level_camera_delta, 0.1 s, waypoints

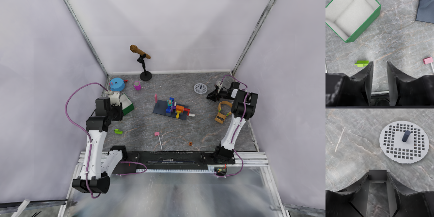R 324 939 645, -82 35 45, 48 0 88, 30. L -289 736 393, 7 70 71, 99 1 -11, 22. Camera 971, -4 87 50, 100 5 0

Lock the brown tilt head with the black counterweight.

R499472505499501499470 L500500500500500500501
